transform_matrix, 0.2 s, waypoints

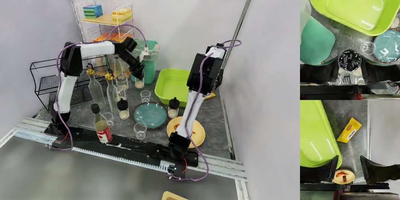R 423 -437 136, 38 -13 -92, -17 -98 7, 78. L 425 -12 144, 26 -62 -74, -91 -41 2, 60. Camera -359 -259 682, 72 17 -68, 23 -97 0
right matrix: 0.910 -0.169 0.378 0.423 -0.126 -0.983 -0.135 -0.437 0.394 0.075 -0.916 0.136; gripper: 0.078
left matrix: 0.314 -0.913 0.261 0.425 -0.668 -0.407 -0.623 -0.012 0.675 0.021 -0.738 0.144; gripper: 0.060

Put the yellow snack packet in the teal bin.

right matrix: 0.774 -0.498 0.390 0.469 -0.418 -0.866 -0.274 -0.462 0.475 0.049 -0.879 0.134
left matrix: 0.283 -0.924 0.257 0.421 -0.660 -0.382 -0.646 -0.007 0.696 0.013 -0.718 0.168; gripper: 0.040
